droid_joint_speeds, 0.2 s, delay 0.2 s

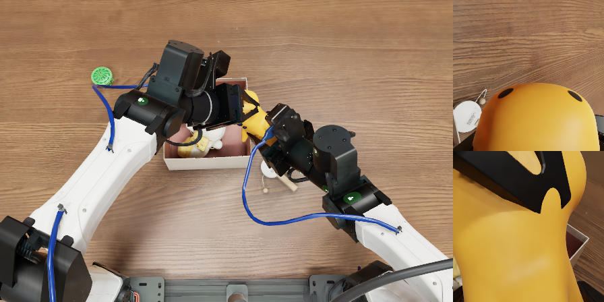R joints 27 68 29 14 -15 -14, 311 -47 181, 67 62 -40, 71 -70 11, 53. L joints -25 91 71 -31 35 -38, 331 -13 216, 23 -75 -62, -11 -66 75, 49. Camera 29 33 895, 31 -1 -95, -1 -100 1

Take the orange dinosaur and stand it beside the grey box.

[0.00, 0.00, 0.00, 0.00, 0.00, 0.00, 0.45, 0.00, 0.00, 0.00, 0.00, 0.00, 0.00, 0.56]
